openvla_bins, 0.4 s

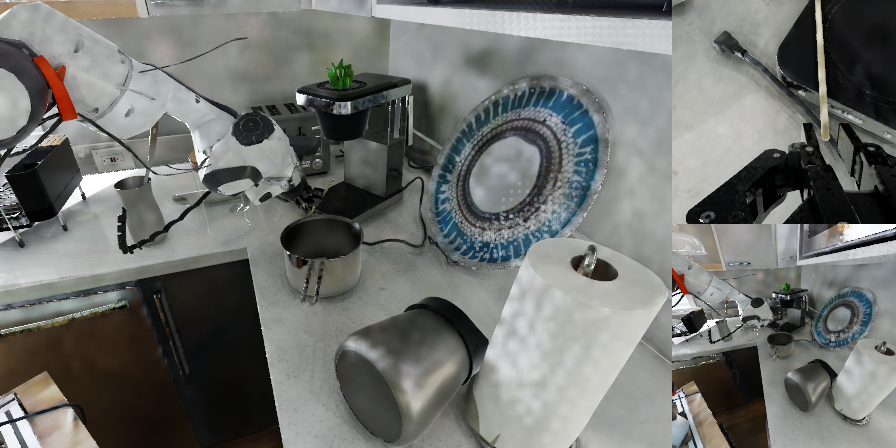R -79 -49 971, 19 34 92, 96 13 -25, 22. Camera 536, -2 -85 -52

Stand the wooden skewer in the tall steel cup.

130 132 138 128 128 128 64
